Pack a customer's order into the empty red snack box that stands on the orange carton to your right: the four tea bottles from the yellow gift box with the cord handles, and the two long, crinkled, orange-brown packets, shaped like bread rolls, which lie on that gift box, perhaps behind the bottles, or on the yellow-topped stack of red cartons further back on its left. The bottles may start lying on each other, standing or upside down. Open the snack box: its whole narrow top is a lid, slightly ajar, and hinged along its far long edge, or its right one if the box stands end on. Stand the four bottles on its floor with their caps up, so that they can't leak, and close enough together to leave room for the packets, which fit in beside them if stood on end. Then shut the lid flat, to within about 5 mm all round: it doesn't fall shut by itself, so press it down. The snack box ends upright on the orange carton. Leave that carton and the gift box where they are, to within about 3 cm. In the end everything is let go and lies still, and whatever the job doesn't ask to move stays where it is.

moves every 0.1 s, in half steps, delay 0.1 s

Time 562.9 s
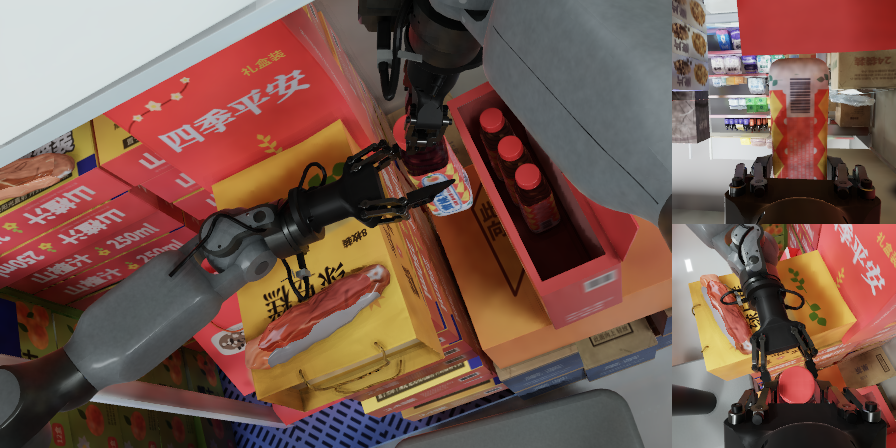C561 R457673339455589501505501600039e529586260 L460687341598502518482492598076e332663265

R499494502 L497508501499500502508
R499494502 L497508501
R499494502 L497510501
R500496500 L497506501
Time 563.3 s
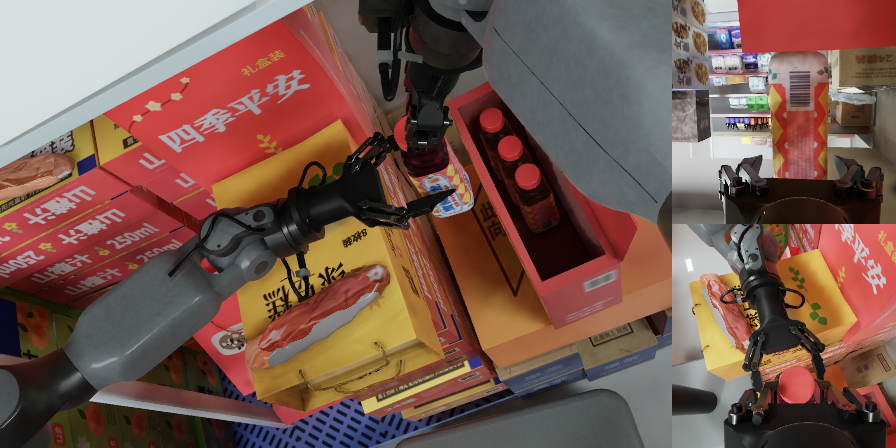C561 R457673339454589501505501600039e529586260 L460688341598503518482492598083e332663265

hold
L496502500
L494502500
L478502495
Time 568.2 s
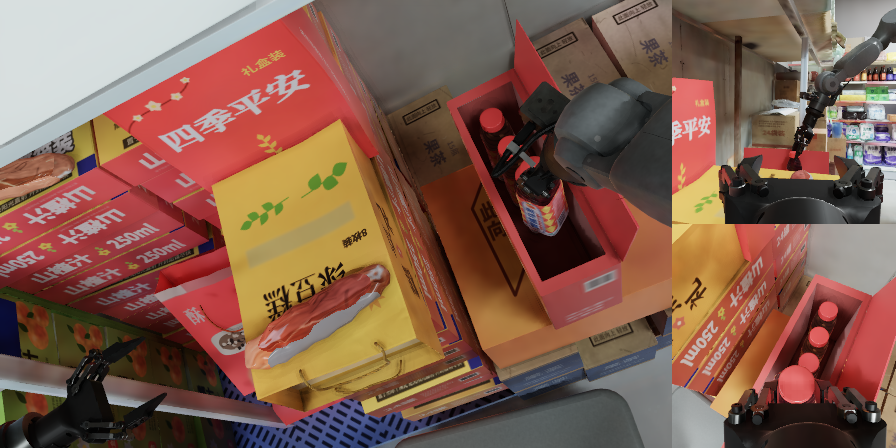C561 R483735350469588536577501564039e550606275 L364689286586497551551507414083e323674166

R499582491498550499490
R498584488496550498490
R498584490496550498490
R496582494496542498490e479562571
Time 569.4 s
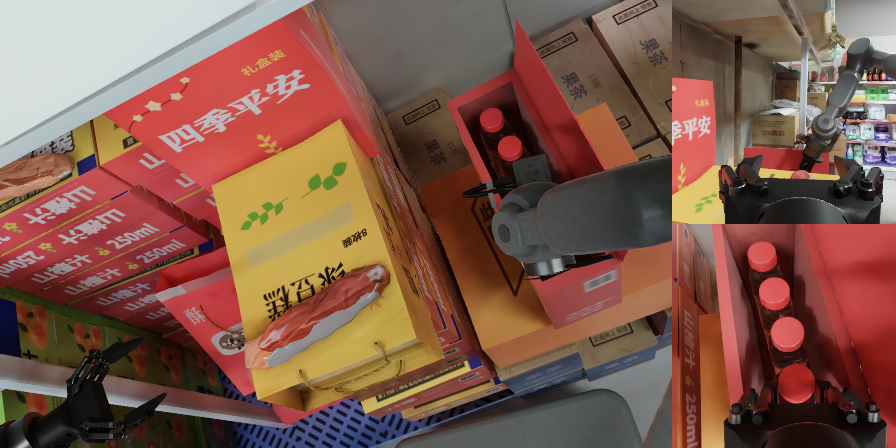C561 R482772353494589546599501511039e542631301 L364689286586497551551507414083e323674166

R498502504500500500511e511514500
R499500502500500500510e512514498
R502504496
R504506495
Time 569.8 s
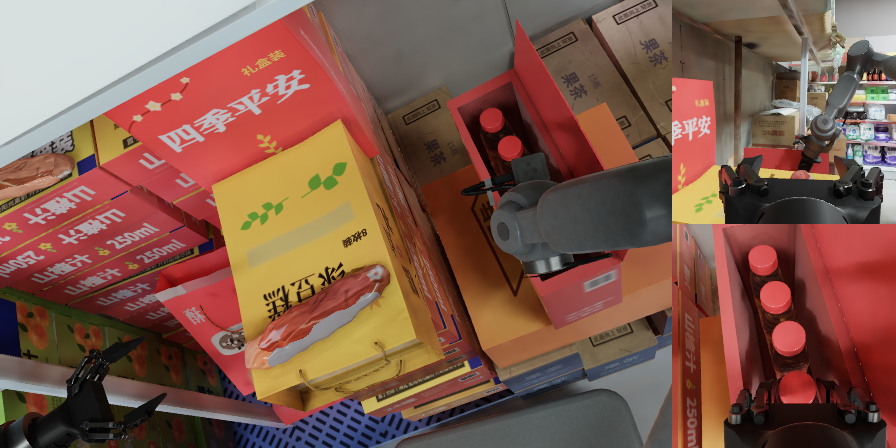C561 R481771355493588546599502511049e543632301 L364689286586497551551507414083e323674166

R504506495
R503504497
hold
hold
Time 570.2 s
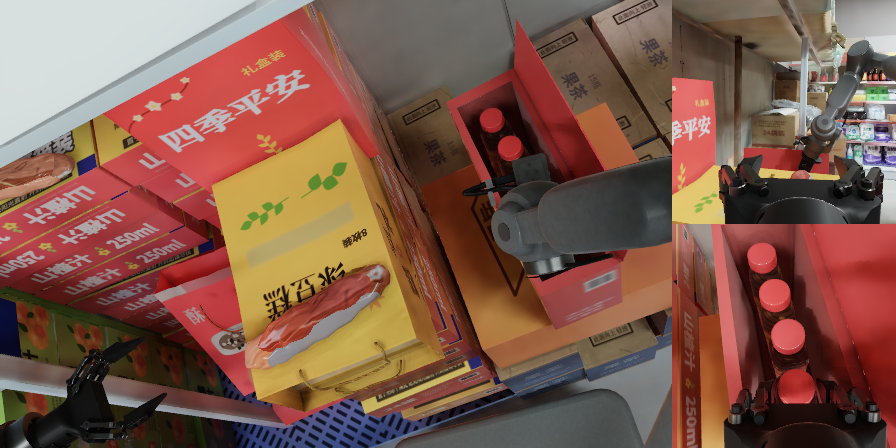C561 R481772354493589546599501511049e544632301 L364689286586497551551507414083e323674166

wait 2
R501490498
R501480498
R499452497
R498432495e548488464
R489420495505490504500e567494450
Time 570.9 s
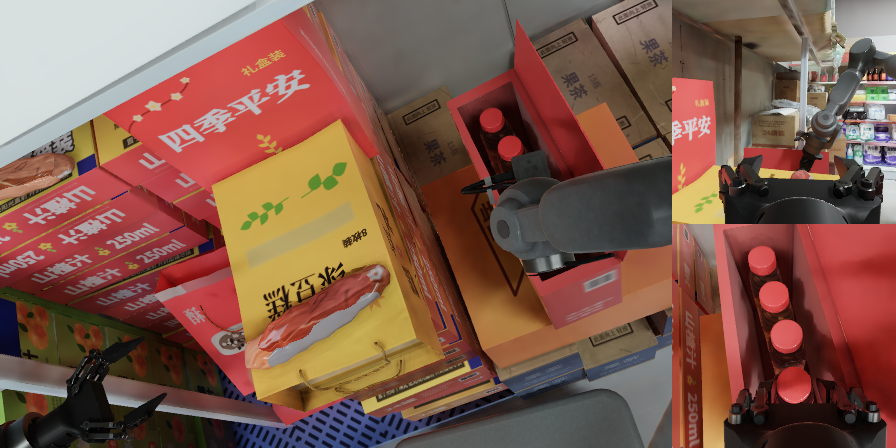C561 R482765353495589545599500512049e548630297 L364689286586497551551507414083e323674166

R478418491506484511500
R472428484508474518521
R465438481510464522521
R467454475512460524516
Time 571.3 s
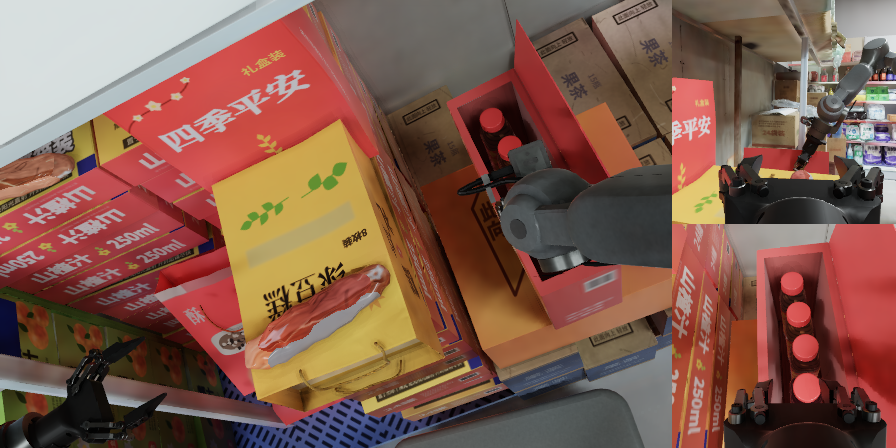C561 R476751349476585547594509532066e561631286 L364689286586497551551507414083e323674166

R462458476511456526505
R463462474511456526500
R462460476513458527500e564562436
R463462474511456526500e550558447
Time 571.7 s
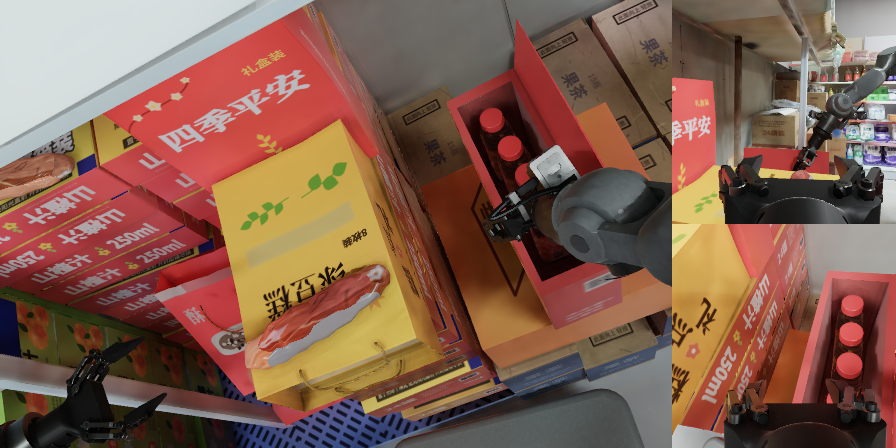C561 R468743342447575540575520564070e574638273 L364689286586497551551507414083e323674166

R464464478511456526500
R466464483511458526500
R465466481512456524500
R466470477512454524500
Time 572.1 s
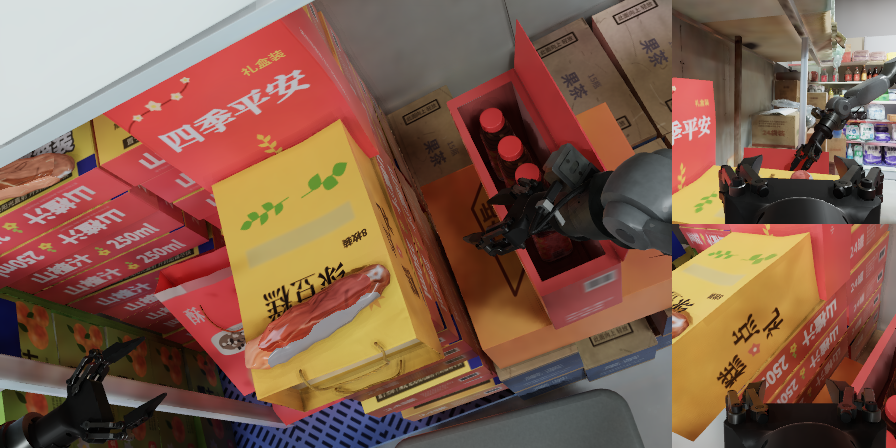C561 R459735336423559522544525586070e578644269 L364689286586497551551507414083e323674166

R466470477510454522500
R466474477511454520500
R462474477512454522500
R462476476510452522500
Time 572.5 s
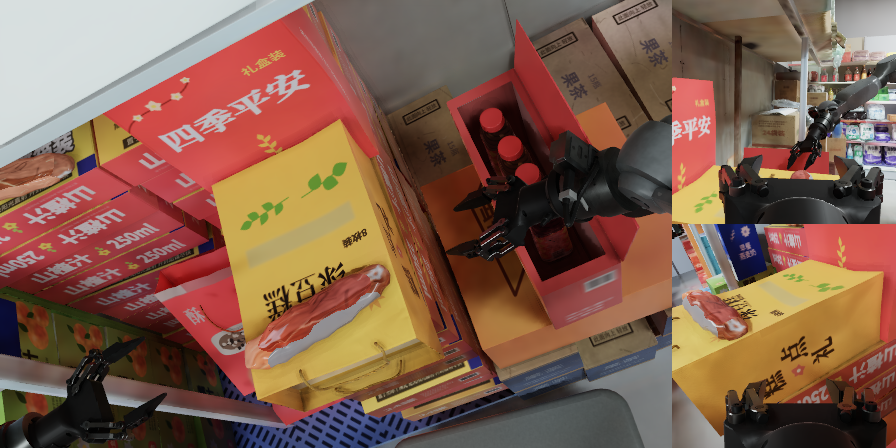C561 R452728330410543498508522597070e573643277 L364689286586497551551507414083e323674166

R463478474511452520500
R461476475511452520500e444512572
R457476473510452522500e439522572
R457476478510456522500
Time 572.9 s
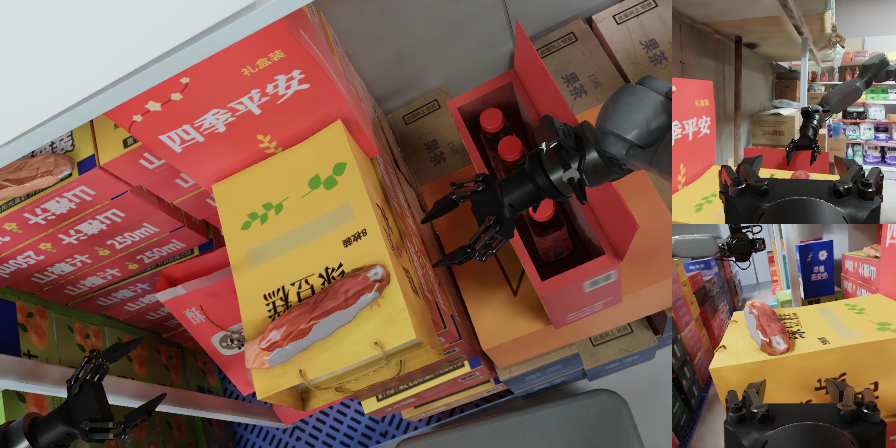C561 R446721324410529469471512595070e563644290 L364689286586497551551507414083e323674166

R462480477509460519500
R471486486508472512500
R477492493505482509500
R487494495502490505500
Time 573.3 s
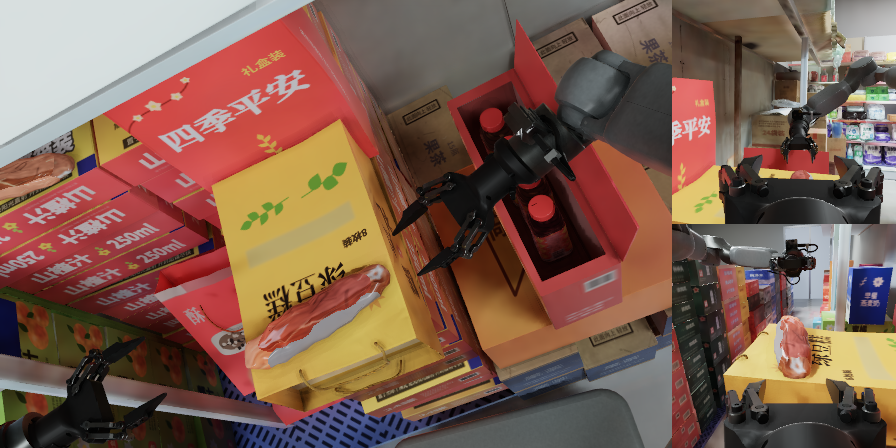C561 R441718321416522451451503587070e554647299 L364689286586497551551507414083e323674166

R494500500
hold
hold
R496496498
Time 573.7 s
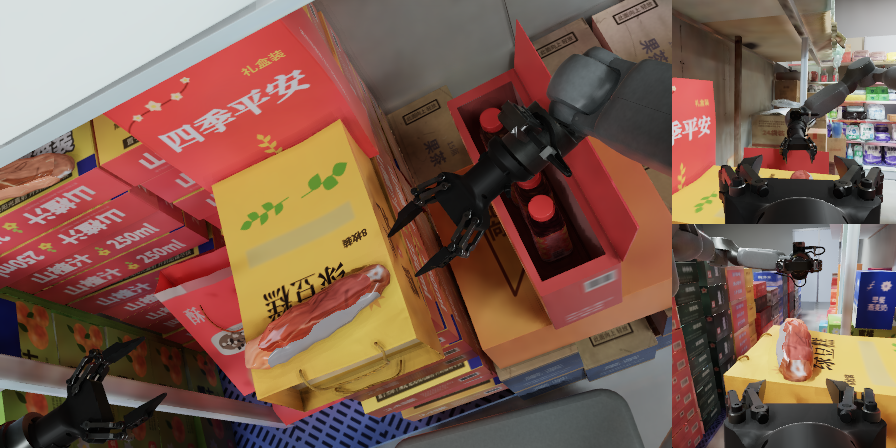C561 R440718320416522450449502586070e553647301 L364689286586497551551507414083e323674166

R496496498
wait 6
R489502495502502496500
R477502488503502493500
R464506476504502491500
R453510472504502491500
R454516465502500494500
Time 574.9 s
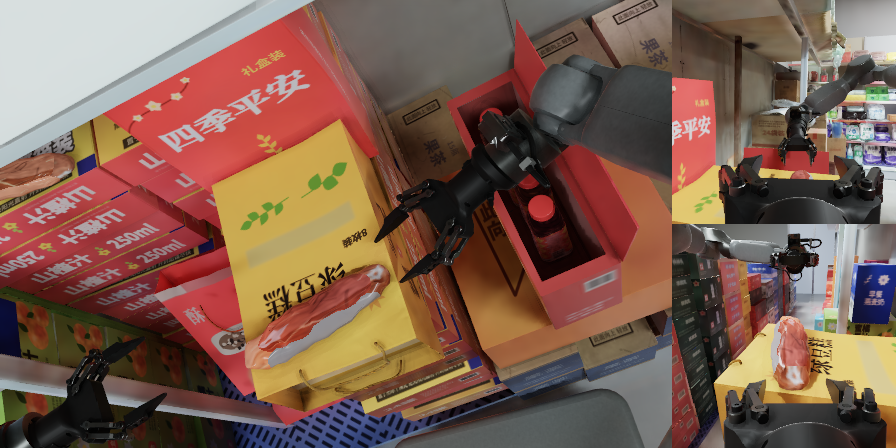C561 R433719318416527453452503588070e551645301 L364689286586497551551507414083e323674166

R456520466e484508513
R466518473e488514512
R472514478
R486510488498498499460
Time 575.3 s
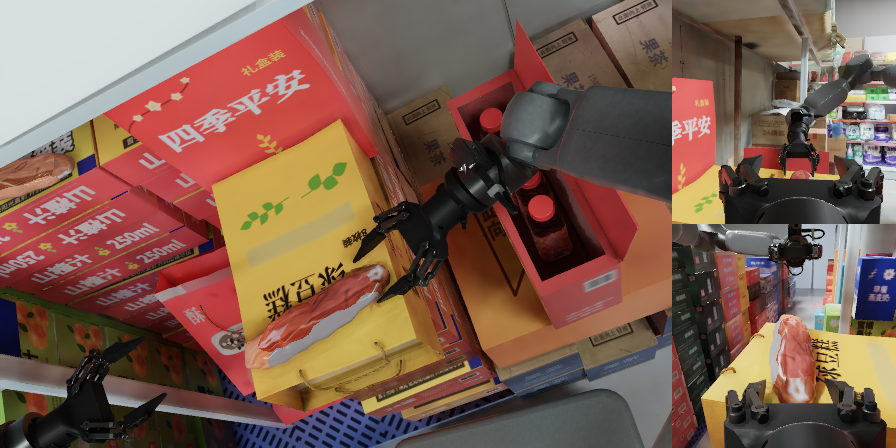C561 R425722313416528453452502588070e549645302 L364689286586497551551507414083e323674166

R496508494498498499460
R502504501500500500460
R502504501500500500460
R502504501500500500460
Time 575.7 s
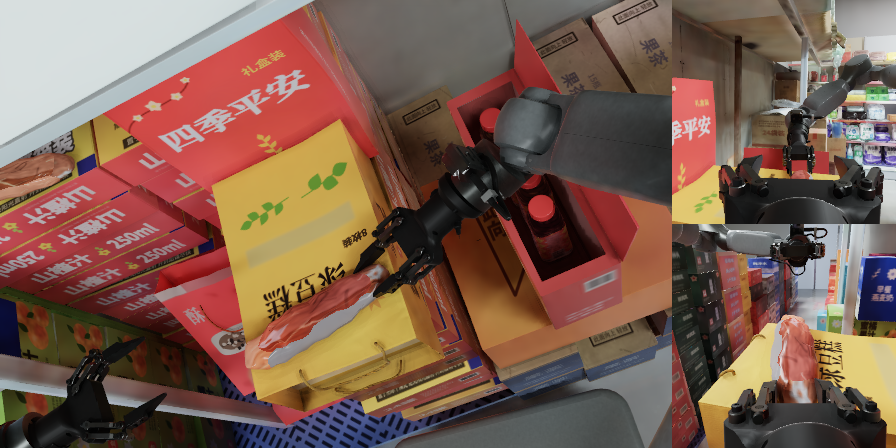C561 R425722312417528452451502587042e548646303 L364689286586497551551507414083e323674166

R502504501501500498460
R502502501501500498460
hold
hold
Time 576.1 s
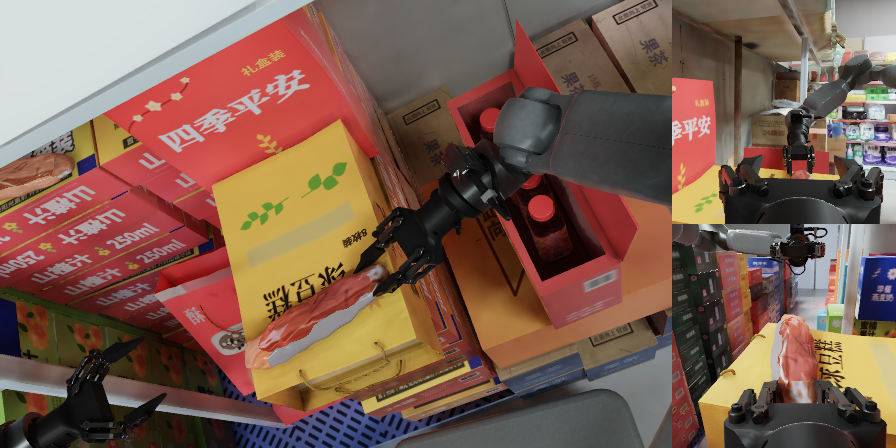C561 R425722312417528452451502587041e548645303 L364689286586497551551507414083e323674166

hold
R504492502 L487500510498492499506
R506484502 L476500520496484500506
R515458506502500496490 L451500545489466500505
R522434509504500495490 L433500563485452500500
R539408521512502486490 L419502575480442500500
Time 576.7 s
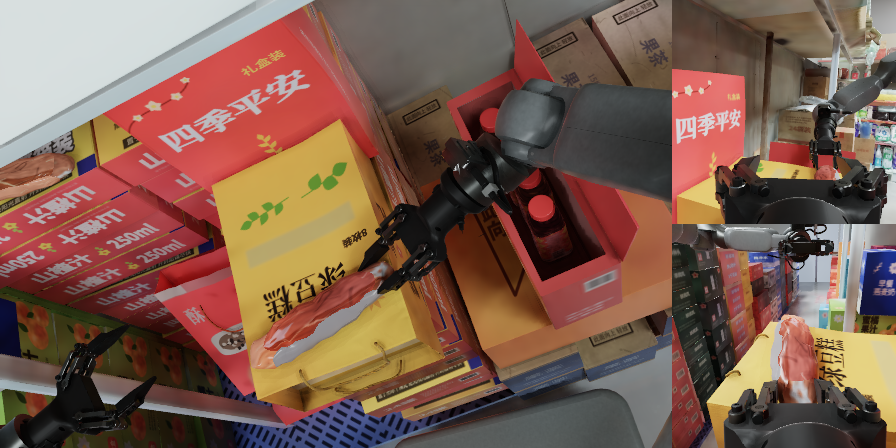C561 R428717313418532452451504587041e551640299 L355690294572502570570500428089e325675162

R557400524519500475490 L415500579478436502500
R571388527527498466490 L413498578480436502500
R578386531530500460490 L415496579480438500500
R578388531532498459490e513422434 L416498582480436500500
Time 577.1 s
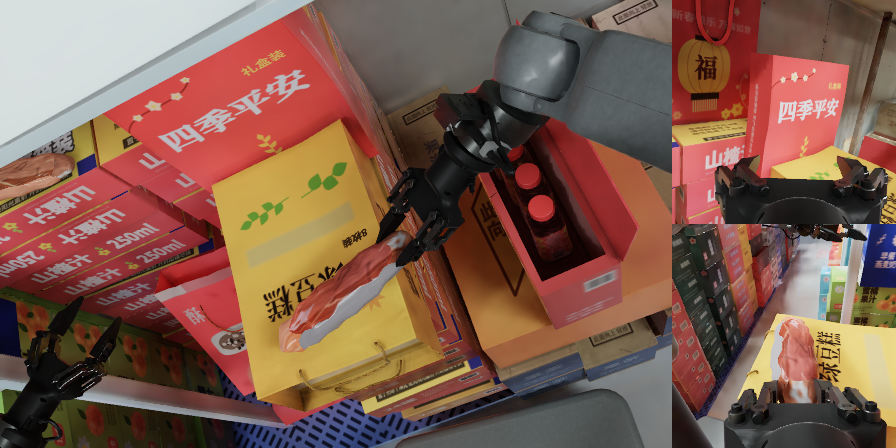C561 R444700318431559458452505587041e555626289 L335690310531516594595491471089e327676160

R578396531533498457490e496424442 L420496582480438502500
R573412528532498459490 L423496581480440502500
R573428528530496459490 L420494583480438502500
R572464524529496458490 L422498582480438502500
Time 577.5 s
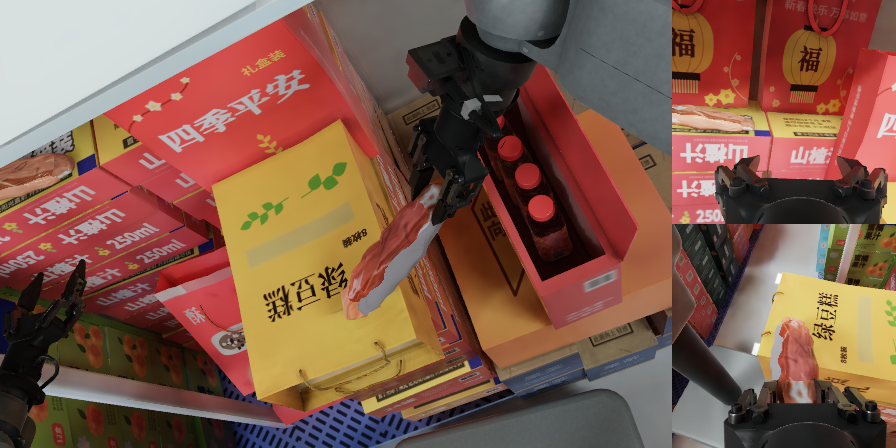C561 R462685324455585472451503587041e554612278 L318690326484531594598491520089e320672174

R568486524529498456490 L422500582478440500500
R567518517529496456490e455432453 L420506583479438498500
R565536516529494456490e448432452 L418510583482438497500
R572556515528494453490 L424520583483438493500
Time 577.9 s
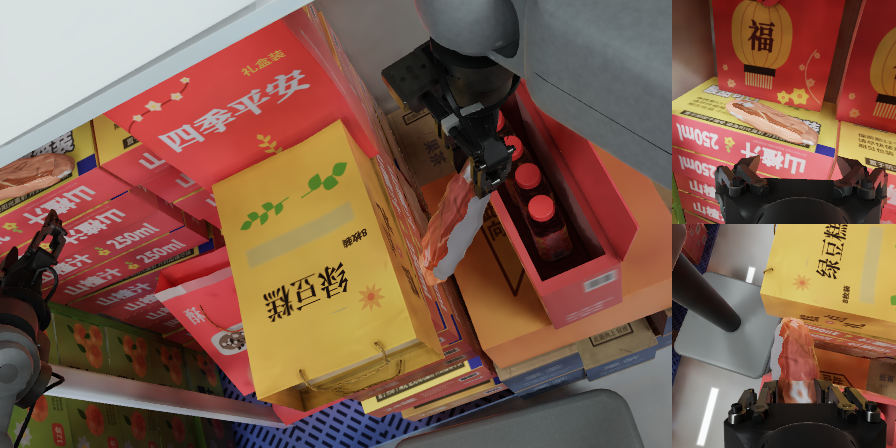C561 R476688330484598492450499587041e546600271 L305690343447544572579495561089e313661207

R570566514528496453490 L421528584482434490500
R565570510525496456490 L425532586483434489500
R560568506522494457490e429458488 L425532586486432488500
R544550503515494469490e435466490 L428530578488434488500
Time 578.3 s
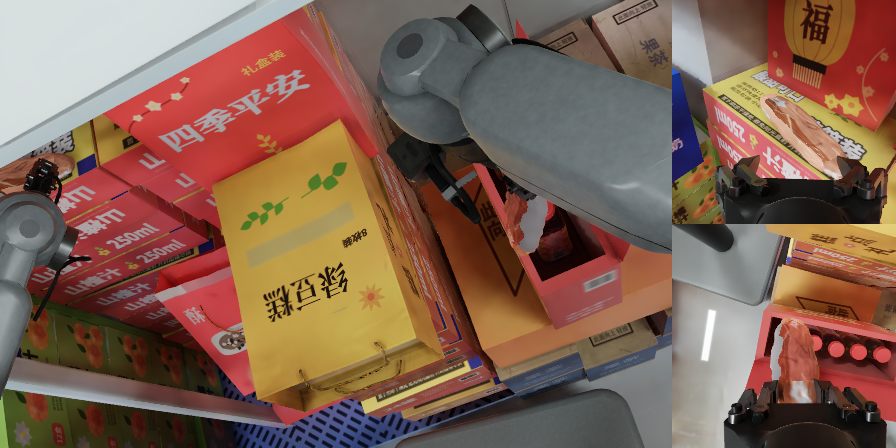C561 R490701334514598512448497585041e537593267 L293696362426557536543500590089e322652245

R531530498509496478490 L434528570489440489500
R514512502505500489490 L447520545493454491500
R503504497 L457514525494466493500e605512602
L472506505499482497500
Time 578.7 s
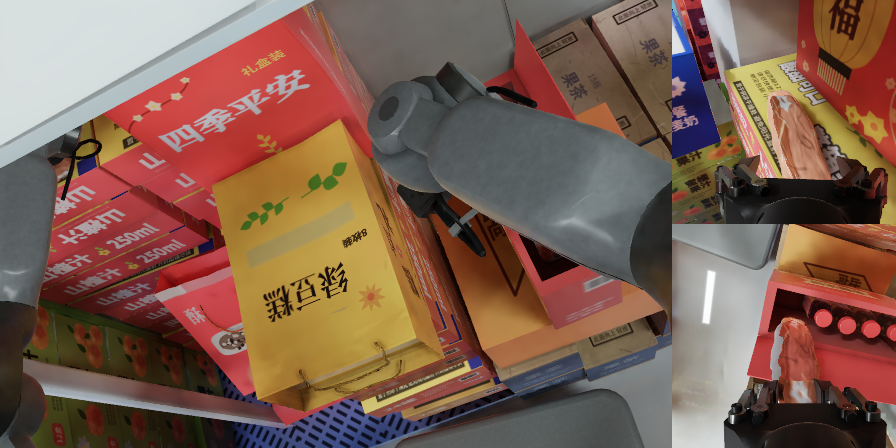C561 R494705334524596516447499585040e530589266 L287701375423564509515504599089e340652273

Re492494492 L479498493502492501500
Re492494492 L488498493
hold
hold
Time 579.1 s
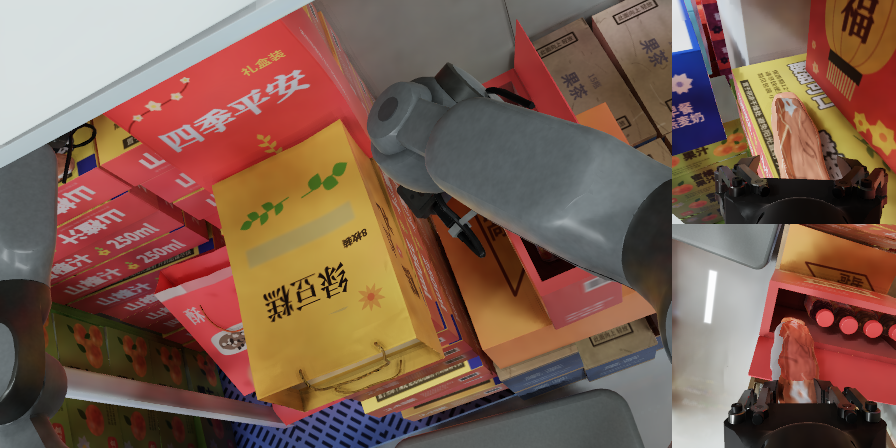C561 R494705334524596515447500585040e529589266 L284701374423563507512504599089e345653277

hold
R496512498502494501490 L492504503
R498526499502490501490 L483510504
R502556494500486500490 L468524504498502499500
R506582496501482498490 L456534506498504499500
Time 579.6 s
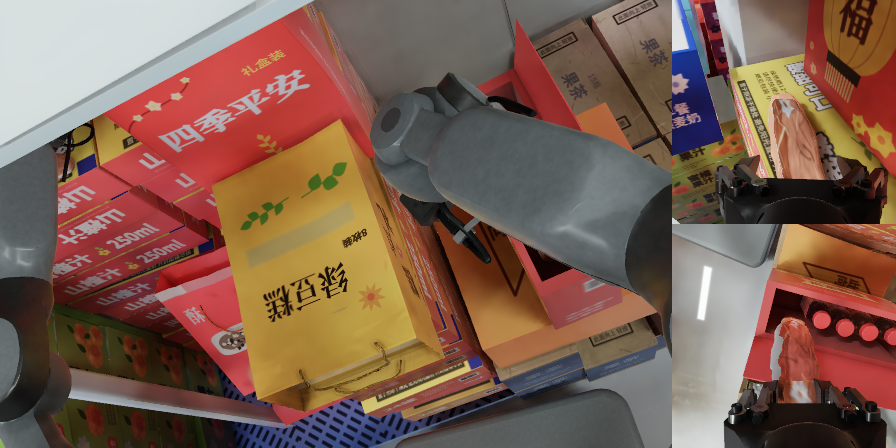C561 R494709336522596520441497581040e529590268 L281703376423564509513503599089e347654279

R510600491496486498490 L458540502
R510604491494492498490 L464544498
R511604494494494498490 L477542499
R512606492493494497490 L480538496
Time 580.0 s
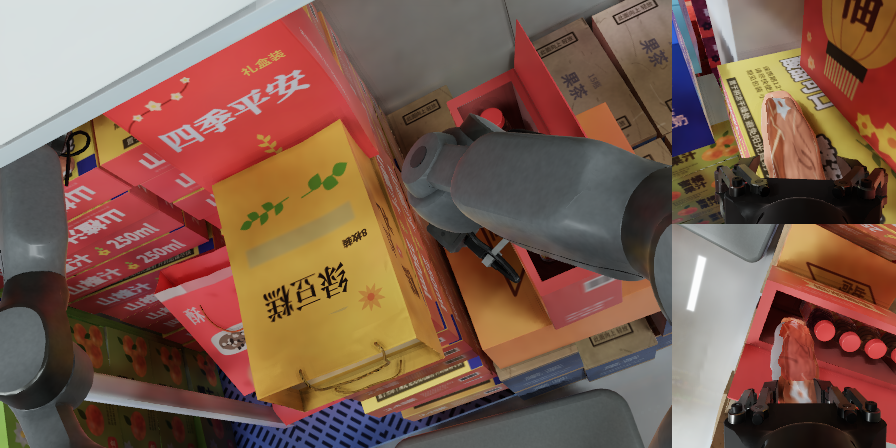C561 R495728337521595521435498576040e528595277 L275711377423564509514503599089e350659281

R513606495490504498490 L488528497
R512606498488514497490 L494522498
R509604504486526496490 L497512497499500502460e495504496
R507604505484532496490 L499510497500500500460e492502494
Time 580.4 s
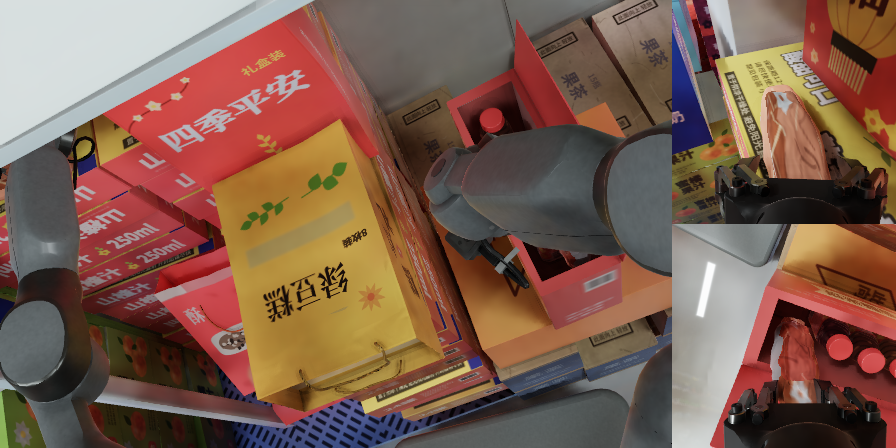C561 R497747337524596513442504582040e523606291 L273713377422563509513503599079e352661283

R505600509487534495490 L503512499499502497460
R505598509487534495490e446574566 L508516501499502497460
R502582505488526497490e449562550 L508516501499502497460
R506564507491520496490 L508516501499502497460
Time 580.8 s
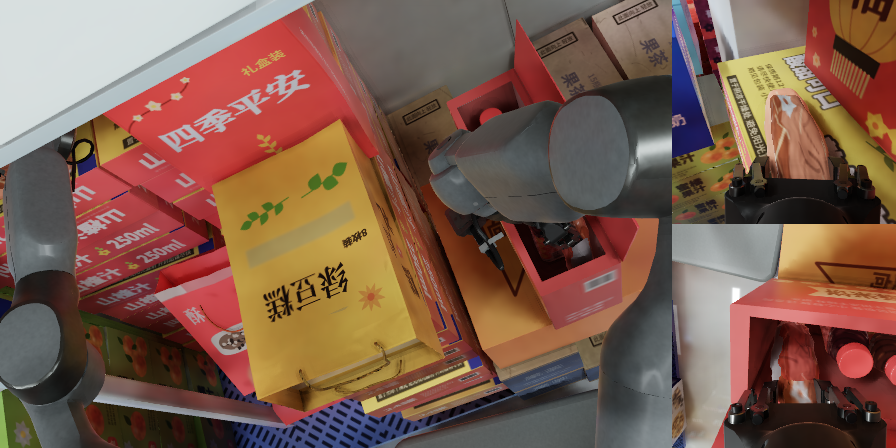C561 R497765338527596498462512592040e515618304 L272713377422562509513503599061e351661282

R506540502493514497490 L508516501499502497460
R504526500496508498490 L508516501
R501512498498504499515 L508514501
R499508497498502499515e476498501 L508514501
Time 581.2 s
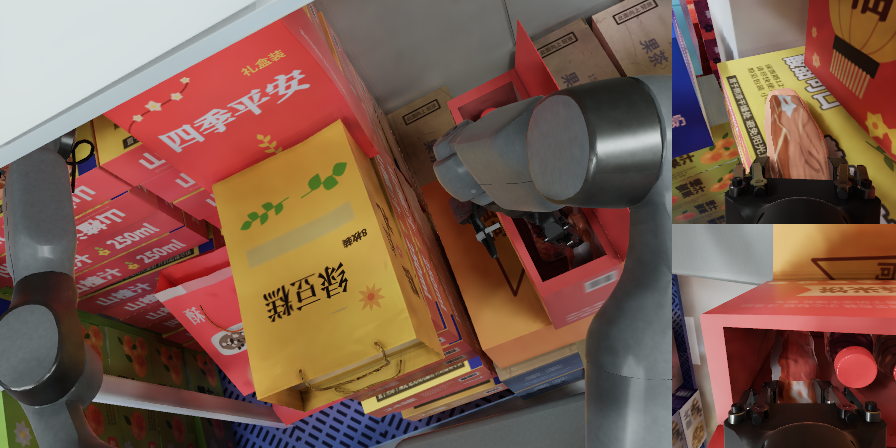C561 R497769339528596494469515594041e511623308 L272713377422562509514503599061e350661282

R500506496498500499514e474494500 L510506502
R505502498501498498505 L511496500
L513480499
R502502494 L513464501
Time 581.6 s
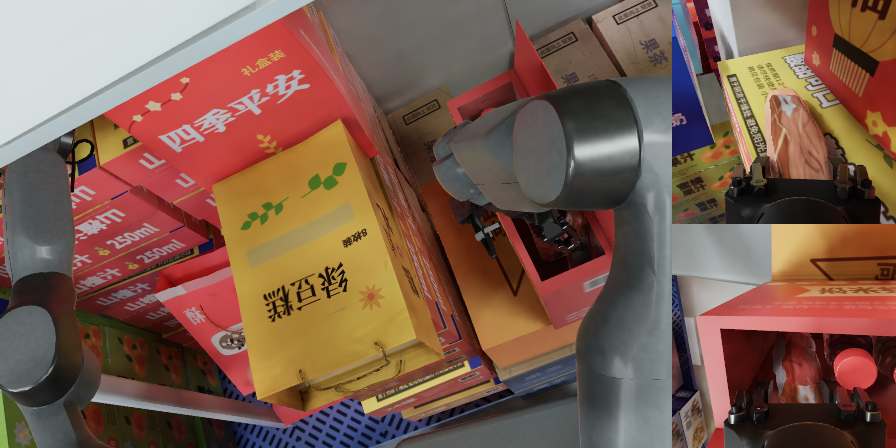C561 R497770339528596494469515594054e509623308 L274712376423563509514503599061e350660281

R502502496 L507464503
L504476502
Re486496498 L503490499
Re486496498 L502494501
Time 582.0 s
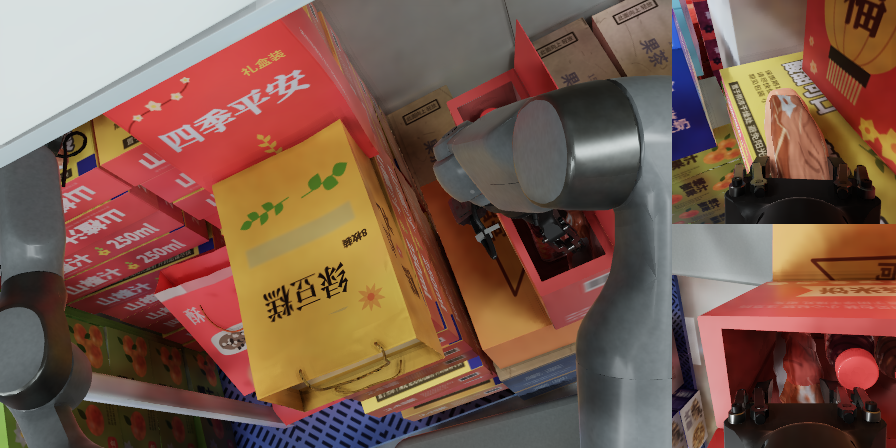C561 R497770339528596493469515594054e509623308 L275707377423563509514503599060e349657281

hold
hold
hold
R499488502 L512498492500506500490
R497478501 L526498485500512500490
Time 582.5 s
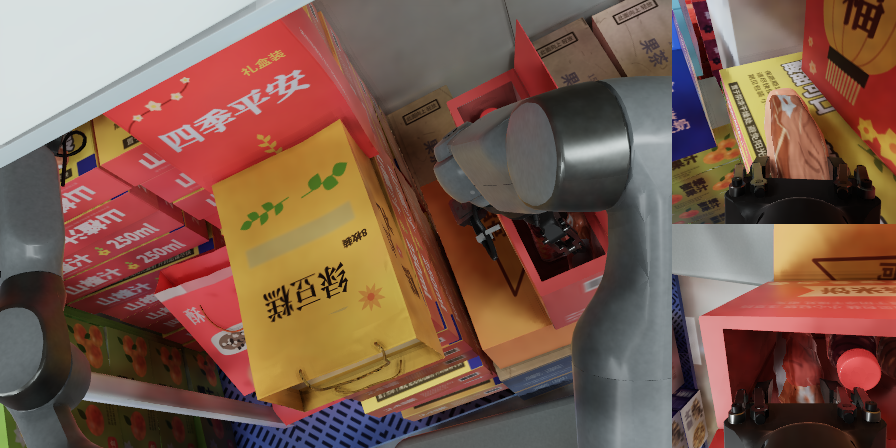C561 R497770339529596493469516594054e508621307 L275707376423563510515503599060e345656276

R495452502 L558500470500528500490
R493434501 L591502464500540500490
R481418505498500510500 L614504450497550501490
R472414505496502520500 L627504445499556502490
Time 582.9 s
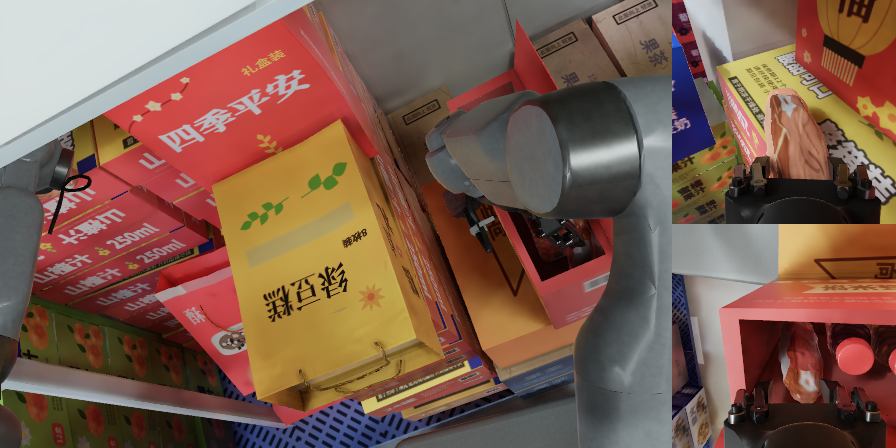C561 R496758338527596492468517593054e511615302 L287707366427563526537503593060e327652256

R458416506492504534518 L630504444500558500490
R448420504490504546518 L628504438500556500490e452496382
R442426508487504553513e617506469 L626502438500554500490e463502391
R440428509485506557500e617526475 L622502436499554502490
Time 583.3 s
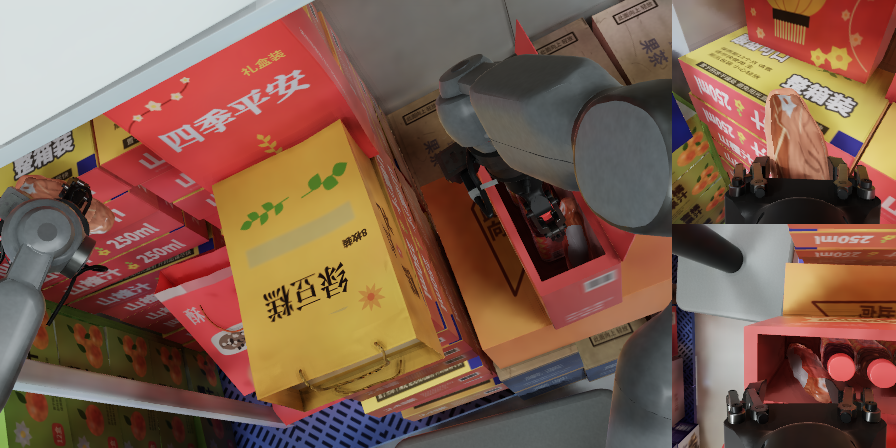C561 R486743337499598482465516592072e526611295 L309707353442563552569503573060e316652232

R438432509486508559500 L620502435500554500490
R438432509487506557500 L620502435500552500490
R440432508485506557500 L618502436502552501490
R440432508483506556500 L618502436502552501490
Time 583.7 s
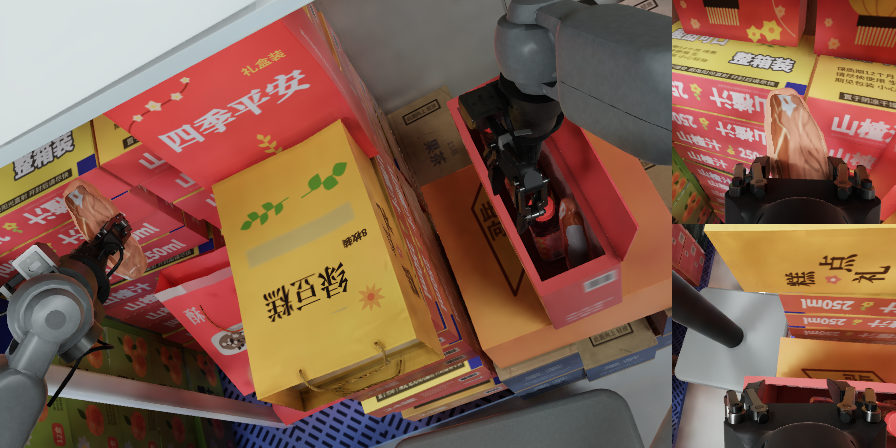C561 R472729337460587472461512591072e543618292 L331708340465562570591504542060e312657212

R444436505483506556500 L613502441500552500490
R442436504483506556500 L613500448500552500490
R444438505483506556500 L612500456500554500490
R444438505483504556500 L613498463503556499490
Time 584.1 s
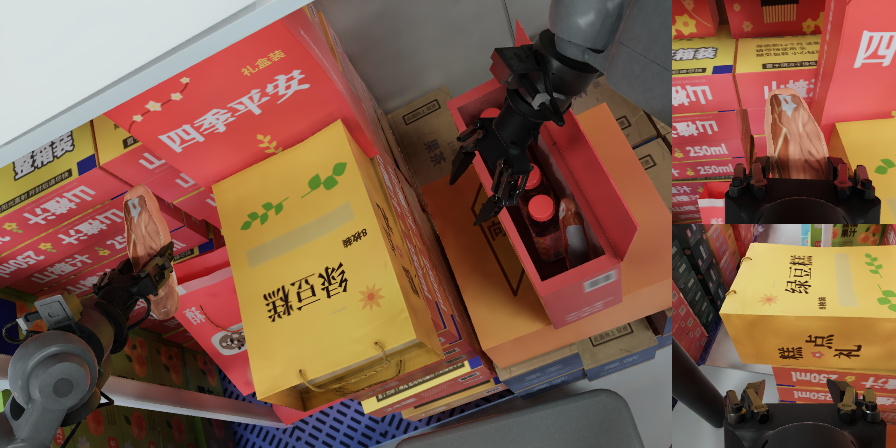C561 R459715337429561464460507591072e553628293 L352709329494563578600504504060e311662200

R448444504483504551500 L613498474503558499490
R453450504484504548500 L611500477500560500490
R466466503490504535500 L611502484500562500490
R480482502493502521500 L605502488500560500490
